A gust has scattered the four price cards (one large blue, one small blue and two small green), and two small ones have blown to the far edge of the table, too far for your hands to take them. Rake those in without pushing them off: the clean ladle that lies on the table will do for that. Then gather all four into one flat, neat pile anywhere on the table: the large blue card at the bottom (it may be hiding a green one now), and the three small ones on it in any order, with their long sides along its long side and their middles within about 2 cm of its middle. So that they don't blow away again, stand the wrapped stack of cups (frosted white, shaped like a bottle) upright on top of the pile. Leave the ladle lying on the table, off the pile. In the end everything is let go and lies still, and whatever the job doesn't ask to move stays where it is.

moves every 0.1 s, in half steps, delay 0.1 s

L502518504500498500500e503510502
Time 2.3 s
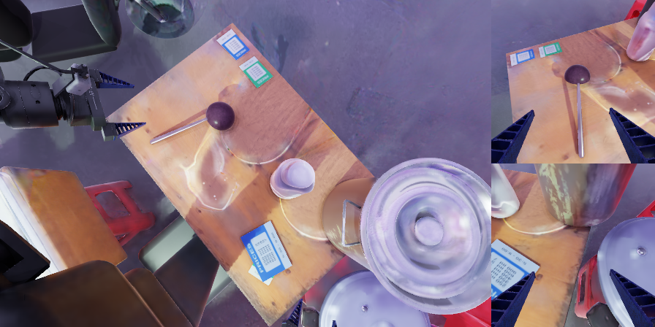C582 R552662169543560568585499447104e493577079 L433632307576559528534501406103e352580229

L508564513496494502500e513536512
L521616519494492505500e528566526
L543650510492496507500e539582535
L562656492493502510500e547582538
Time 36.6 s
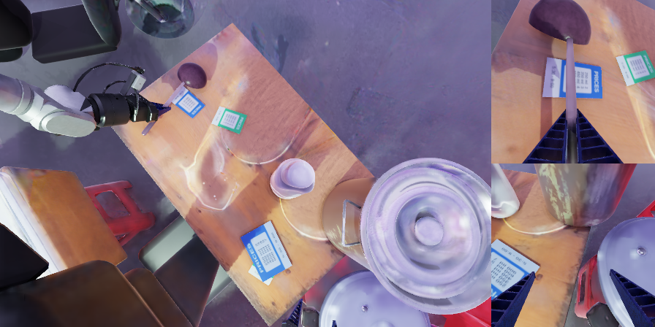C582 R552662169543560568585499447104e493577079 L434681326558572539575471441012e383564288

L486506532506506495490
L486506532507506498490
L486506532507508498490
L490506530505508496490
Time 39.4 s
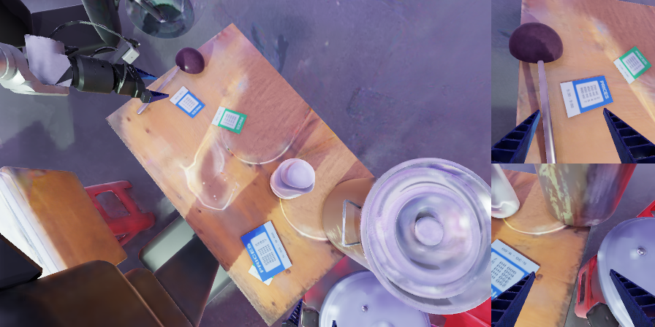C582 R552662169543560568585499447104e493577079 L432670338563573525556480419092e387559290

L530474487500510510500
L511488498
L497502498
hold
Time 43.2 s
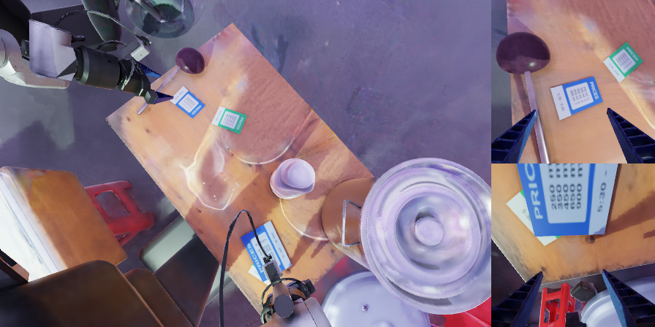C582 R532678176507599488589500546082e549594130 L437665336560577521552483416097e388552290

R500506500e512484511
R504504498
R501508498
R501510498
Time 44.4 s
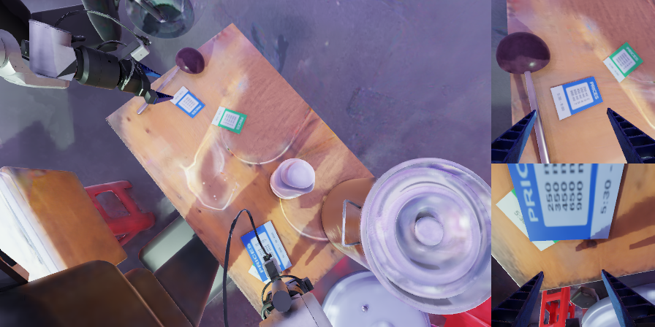C582 R533683176507599487589500546081e550592133 L437665336560577521552483416097e388552290

R498510499
R501510498
R502510497e504496505
R498506499
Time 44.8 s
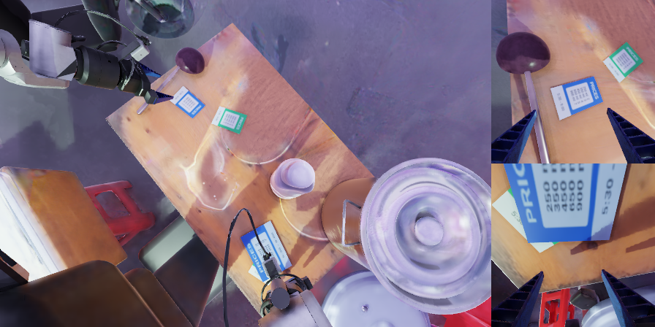C582 R533684176507599487589500546081e550593133 L437666336560577521552483416097e388552290

R503506500
R503508500
R501510498
R498510499
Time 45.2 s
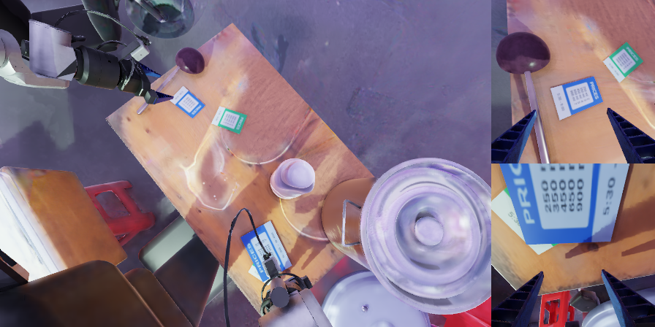C582 R533686175508599487589499546081e550592134 L437666336560577521552483416097e388552290

R498508499
R500508500
R500510500
R498510499
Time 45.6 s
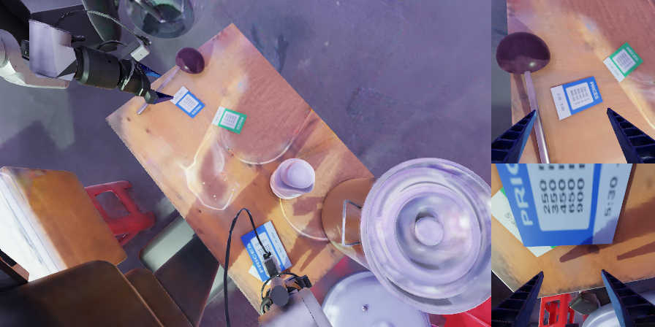C582 R533687175508599487589499546081e550593134 L437666336560577521552483416097e388552290

R498510499
R498508499
R497508500
R499510502
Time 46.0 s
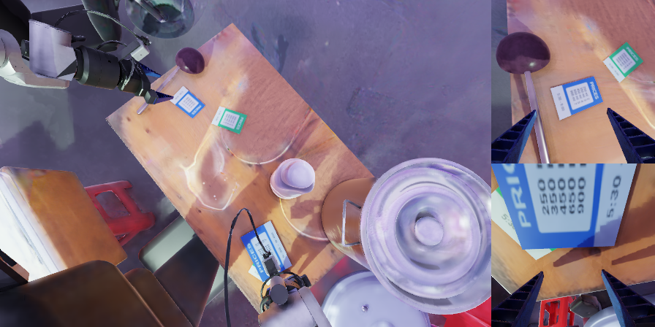C582 R533689175508599487589499546081e550594134 L437666336560577521552483416097e388552290

R500510500
R498510499
R498510499
R498506499
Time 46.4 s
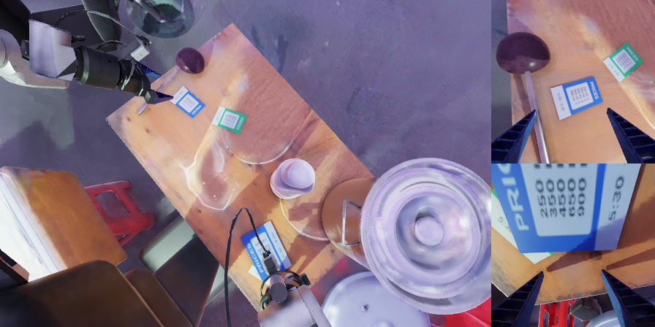C582 R533690175508599487589499546081e549594134 L437666336560577521552483416097e388552290

R500500500
hold
R500498500
R500496500
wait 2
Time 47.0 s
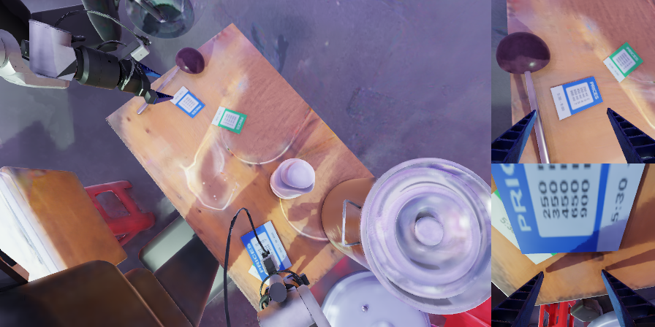C582 R532690175507599487589500547081e549595135 L437666336560577521552483416097e388552290

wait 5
R499496502
R498494503497498500500
R495496514
R488500526
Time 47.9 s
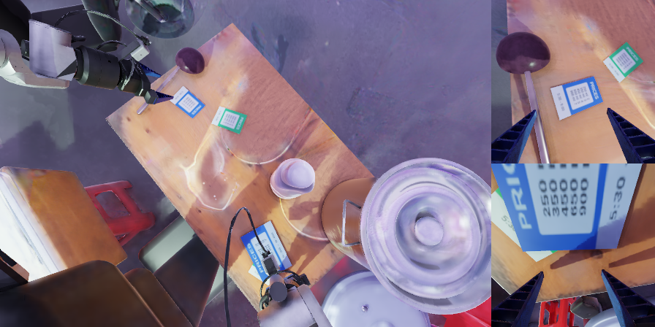C582 R532689176507599486588500547081e549595135 L437666336560577521552483416097e388552290

R487500528502498501500
R487500528
R487502528500496500500
R485502529
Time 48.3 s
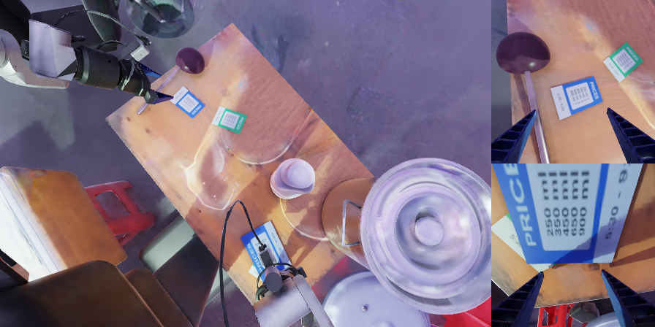C582 R530689181507599486588500548081e549597140 L437666336560577521552483416097e388552290

R486502525
R489502517
R491502518500496500500
R490500523500492500500e501498531
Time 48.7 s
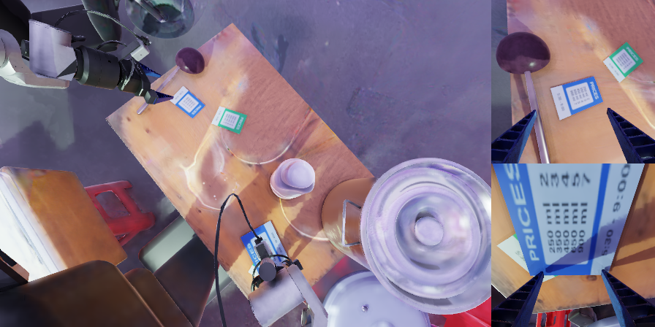C582 R528689186508599486587500549081e547599145 L437666336560577521552483416097e388552290

R488500526500492500500e501496536
R487502528500494500500
R487502528500494500500
R488502526500492500500
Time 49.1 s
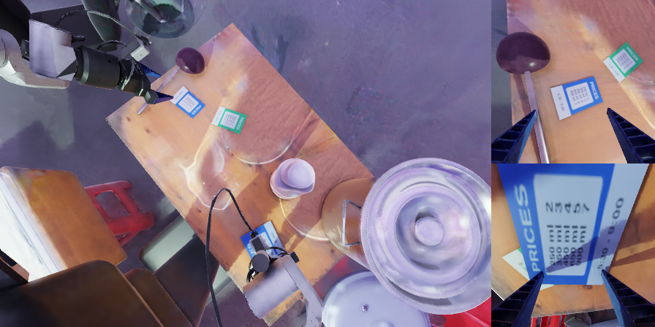C582 R525689191508599487585500553081e547599151 L437666336560577521552483416097e388552290

R489502524500492500500
R491502518
R491502516498496499500e499494527
R491502516498494499500e501492528
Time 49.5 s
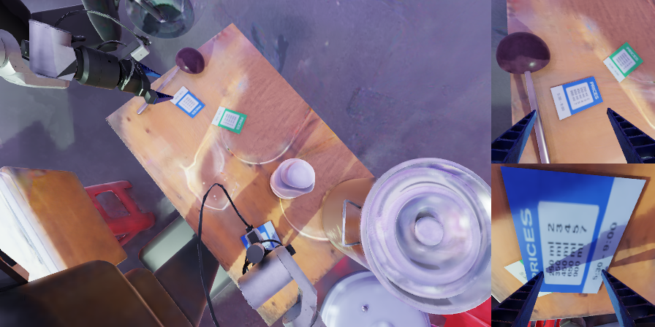C582 R524689196509599487583500556081e546600156 L437666336560577521552483416097e388552290

R491502518500494500500
R491502516
R490502513500496500500
R492502511
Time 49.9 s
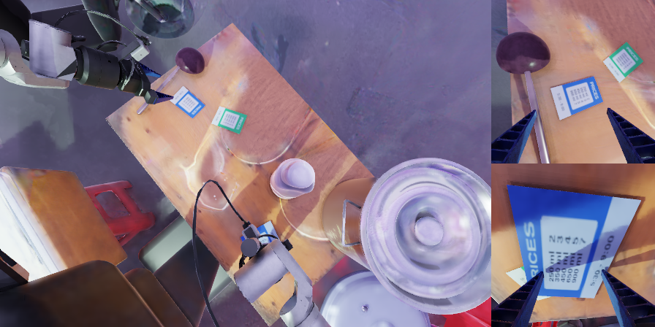C582 R522689199510599487581500559081e545599160 L437666336560577521552483416097e388552290

R493502510500496500500
R494500511e502490517
R496500509500496500500e501488518
R496502509
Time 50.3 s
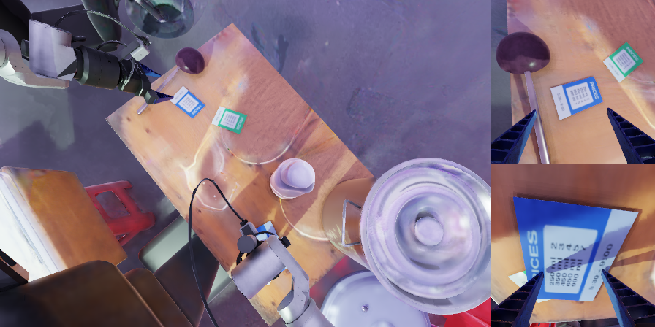C582 R521689201510599487580500560081e545598163 L437666336560577521552483416097e388552290

R494502508
R493502510499496502500
R493502510
R493502510
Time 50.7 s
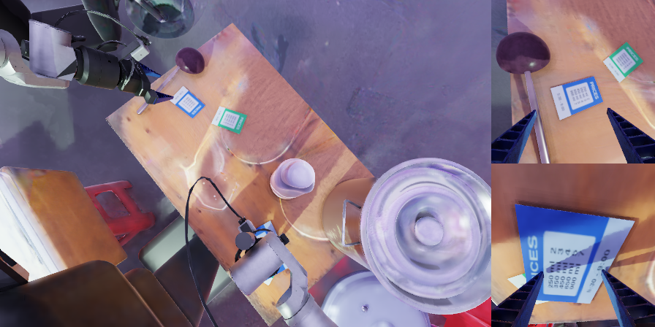C582 R520689203510599487579500562081e544598165 L437666336560577521552483416097e388552290

R494502508500498500500
R496500509
R496500509500496500500e499492514
R494502508e501490516
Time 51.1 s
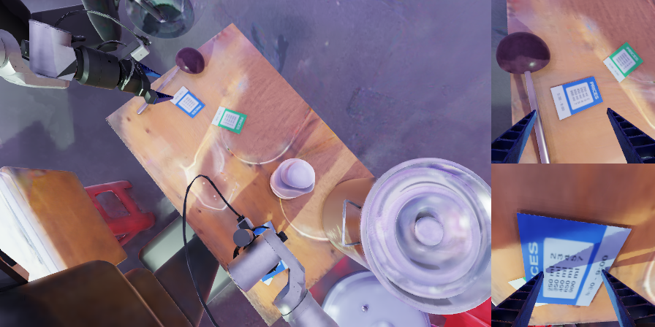C582 R519689205510599487578500563081e544598167 L437666336560577521552483416097e388552290

R496502505
hold
hold
hold
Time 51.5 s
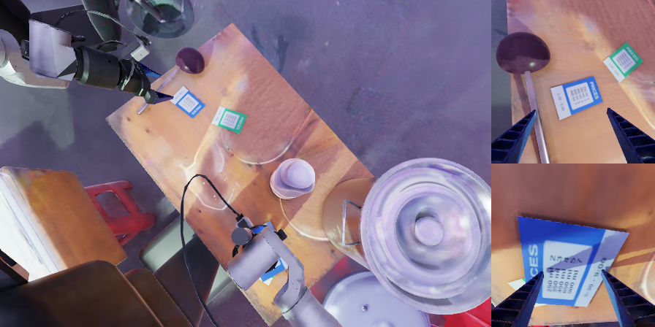C582 R519689205510599488577500563081e544597167 L437666336560577521552483416097e388552290

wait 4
R504498485500504503500e506502479
R518492451501512506500e518508433
R539484409502522504500e524508383
R548474384500528500500e520502357
R547468385500524497500e510492367
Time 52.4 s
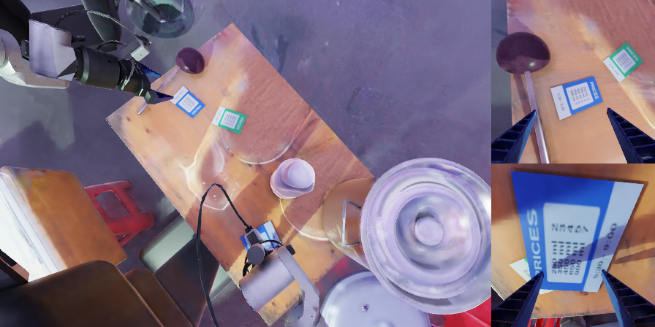C582 R524687193507599487584501554081e547598153 L437666336560577521552483416097e388552290

R534476423500514497500e503488410
R513488467498506499500e499494464
R504496495
hold
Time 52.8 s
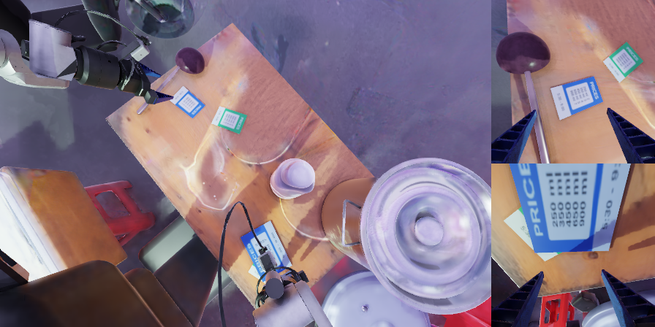C582 R530683180507599486588500547081e548596137 L437666336560577521552483416097e388552290

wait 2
R500504500
R501510498
R501512498
R498512499
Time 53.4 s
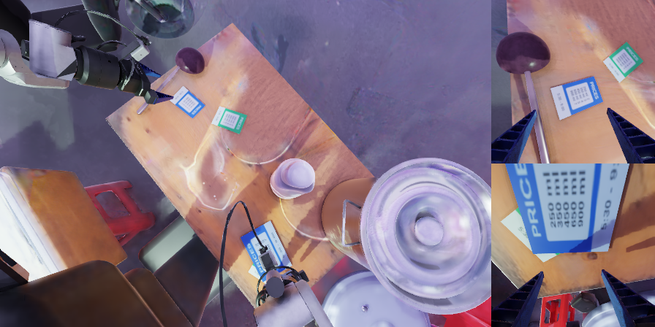C582 R530684180507599486589500546081e548597137 L437666336560577521552483416097e388552290

R498512499e507492508
R498512499e507490508
R504508498
R503510500
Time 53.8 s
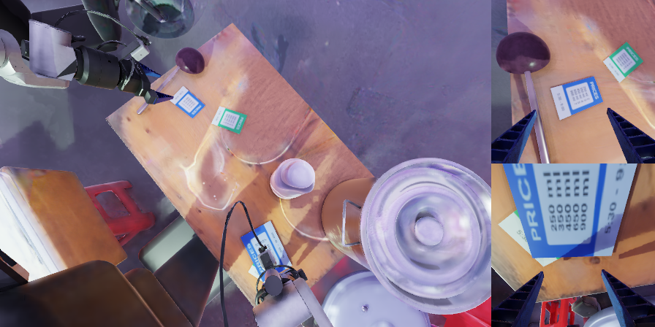C582 R530686180507599486589500546081e549596138 L437666336560577521552483416097e388552290

R502510501
R500510500
R498508499
R498508499
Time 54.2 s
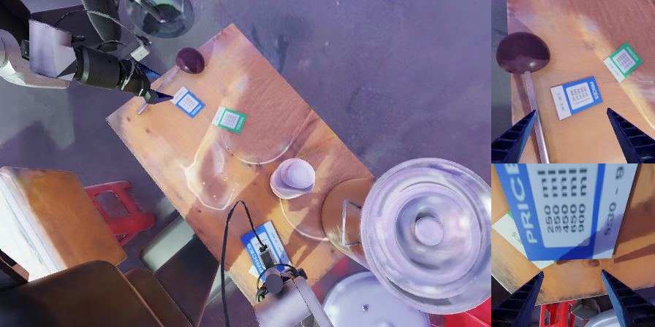C582 R530688180507599486589500546081e548597139 L437666336560577521552483416097e388552290

R498510499
R498510499
R498508499e505494504
R498504499e505492504
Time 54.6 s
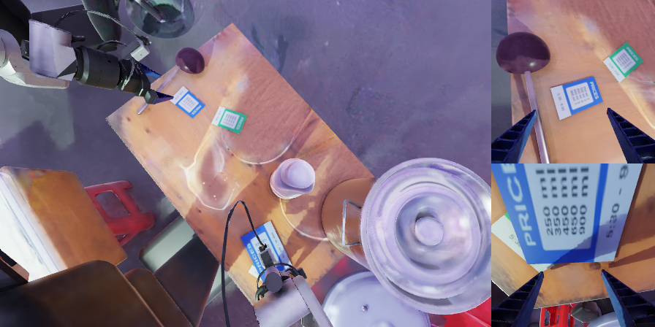C582 R530690180507599486589500546081e548597139 L437666336560577521552483416097e388552290

hold
hold
hold
R497500510
R493500522500496500500
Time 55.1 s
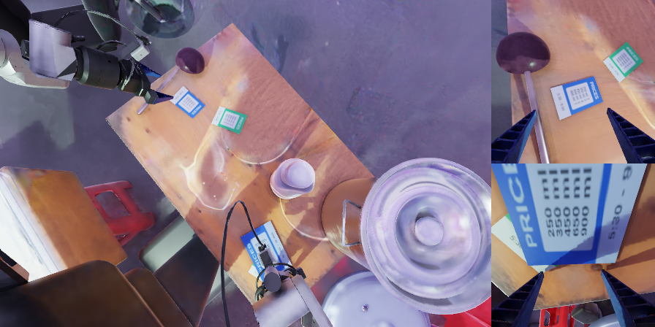C582 R530690180507599486589500546081e548597140 L437666336560577521552483416097e388552290

R488500529
R489500527500494500500
R489500527
R493500520
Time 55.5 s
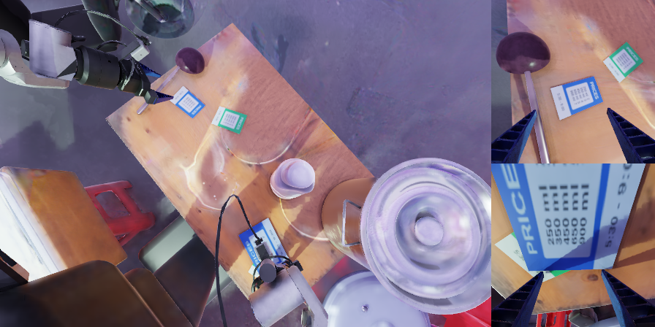C582 R528690185508599486587500549081e548598145 L437666336560577521552483416097e388552290

R491500518500496500500
R490500523500492500500
R489500527500492500500
R489500527500494500500e499496534
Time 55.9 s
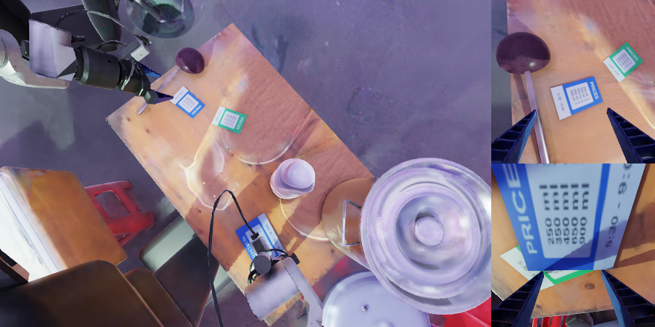C582 R526690190508599487585500552081e547599149 L437666336560577521552483416097e388552290

R488500526500494500500e501494536
R491500526501492498500
R489500524500494500500
R493500520
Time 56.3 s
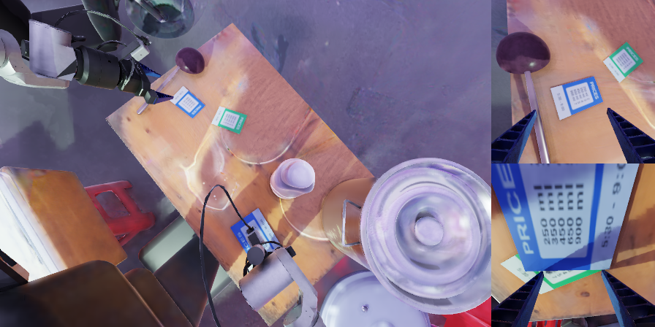C582 R524690195509599487583500556081e546599155 L437666336560577521552483416097e388552290

R492500517500496500500
R491500518
R489500517500494500500
R495500514e501492521
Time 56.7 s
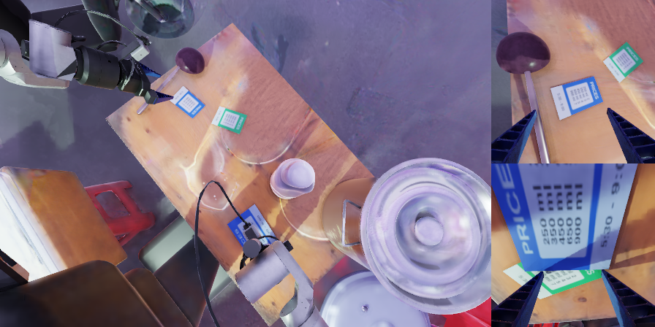C582 R522690198509599487582500558081e545600159 L437666336560577521552483416097e388552290

R493500512e501490521
R495500514500496500500
R494500511
R496500509
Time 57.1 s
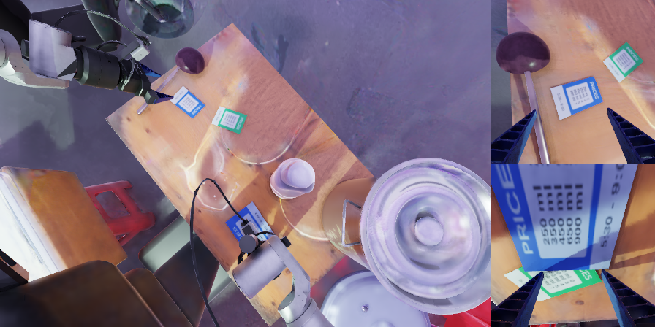C582 R521690201509599487580500560081e545599162 L437666336560577521552483416097e388552290

R493500510500496500500
R493500510
R496500509
R497500508500498500500
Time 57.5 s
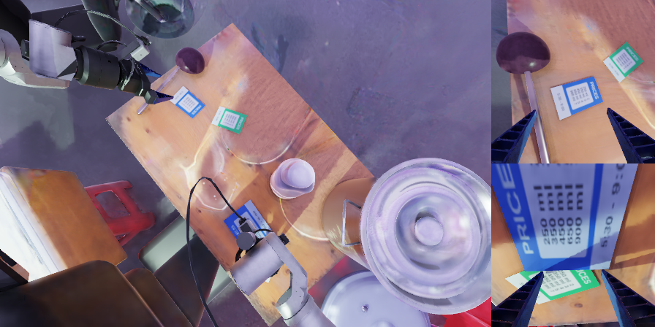C582 R520690203509599487579500561081e544599164 L437666336560577521552483416097e388552290

R496500509e502490514
R496500509500496500500e501490516
R497500510
R493500510
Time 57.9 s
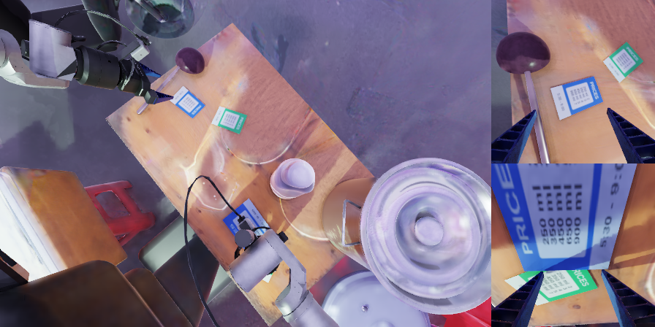C582 R519690204510599487578500562081e544598166 L437666336560577521552483416097e388552290

R494500508500498500500
R496500505
hold
hold
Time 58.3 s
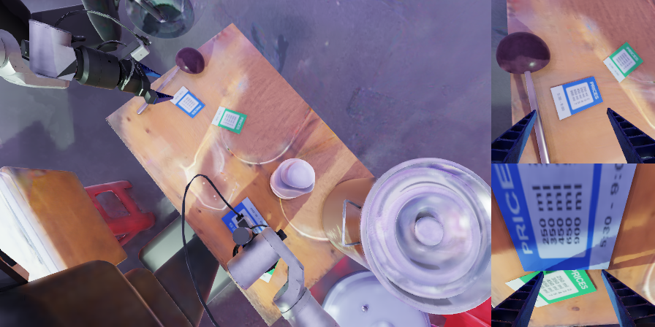C582 R519690205510599488578500563081e543598168 L437666336560577521552483416097e388552290

hold
R494500511500496500500
R489500522500494500500
R491500516
R494504511502498501500
R492506514502496501500
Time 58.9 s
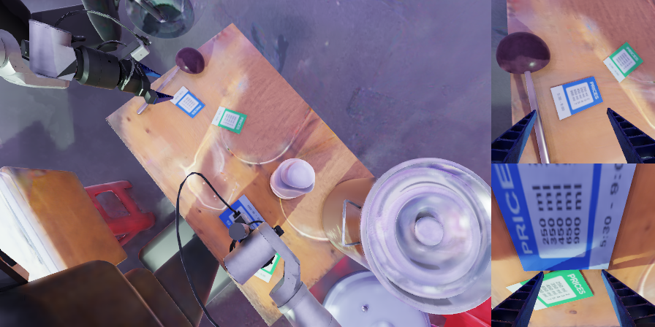C582 R517690208510599488576500565081e542599171 L437666336560577521552483416097e388552290

R486504522503494502500
R483502525503494502500
R481502525503494502500
R481502525505494504500
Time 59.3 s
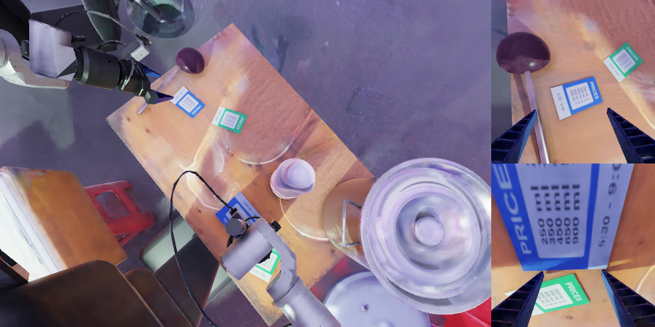C582 R515691212509599490573500568080e540599173 L437666336560577521552483416097e388552290

R481502525505494504500
R481502525505494504500
R479502527504492505500
R500500500500500500500
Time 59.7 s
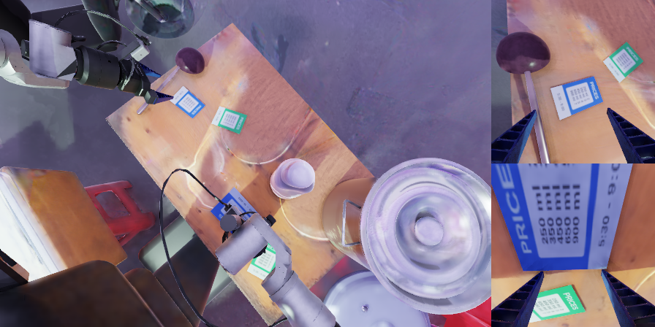C582 R511691217508599492570500572080e538599175 L437666336560577521552483416097e388552290

R500500500500500500500
R502500497
hold
hold
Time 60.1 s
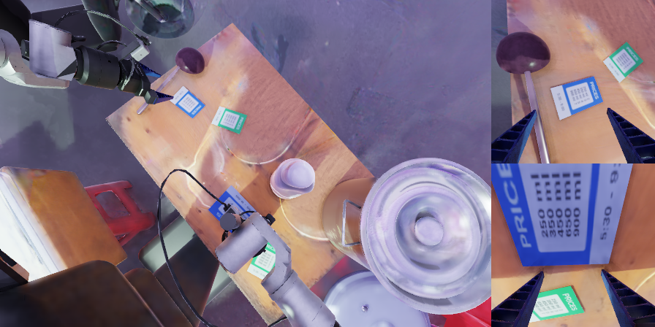C582 R511691217508599492569500572080e538599176 L437666336560577521552483416097e388552290

hold
R503470490500500500518
R508440476500500500518
R508456486502500501511
